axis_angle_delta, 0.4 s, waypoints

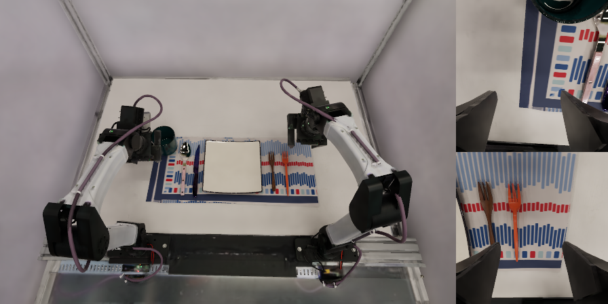R 319 -233 147, 40 0 -92, 1 -100 1, 69. L 267 294 121, 40 4 -91, 8 -100 -1, 70. Camera -168 5 942, 49 1 -87, 2 -100 0

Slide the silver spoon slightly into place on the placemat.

right position: 0.0 0.0 0.0; gripper: 7.0
left position: -1.7 2.8 1.0; rotation: -0.11 0.08 -0.99 3.2; gripper: 7.0
